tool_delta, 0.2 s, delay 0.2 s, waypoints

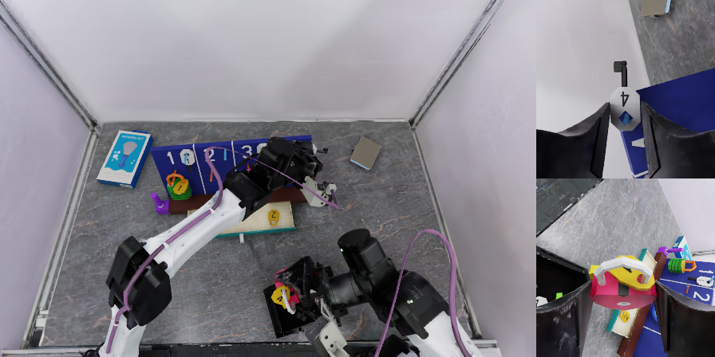R 50 651 85, -87 46 -18, -48 -68 56, 66. L 110 660 424, 74 42 53, -23 90 -38, 34. Camera 877, 1 88 47, 100 -1 0

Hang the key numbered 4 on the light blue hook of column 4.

R499500500500500500459 L494505507499501501466
